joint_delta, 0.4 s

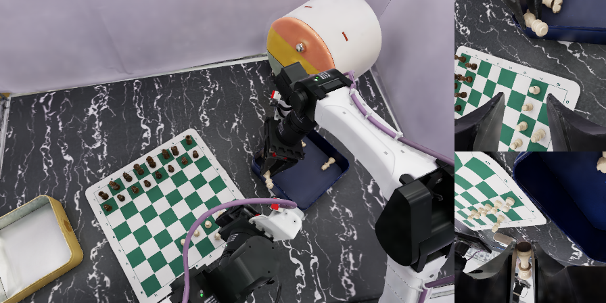R joints 14 124 106 -72 -25 27, 362 -132 109, -8 40 -91, -24 -90 -37, 16. L joints -65 98 61 3 -29 9, 267 -62 143, 76 -45 -47, -64 -66 -39, 45. Camera 144 2 754, 39 -7 -92, -18 -98 0

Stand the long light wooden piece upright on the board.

R488539561430453606484 L485610552719399500502
